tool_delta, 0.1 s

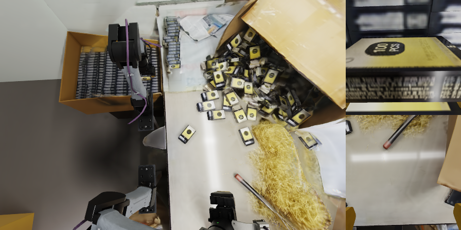R 159 521 -169, 46 89 3, 6 1 -100, 93. L -162 890 478, 0 100 -2, 100 0 6, 65. Camera 837, 0 97 25, 100 0 0

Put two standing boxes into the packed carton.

R500500500 L501500501500500500528
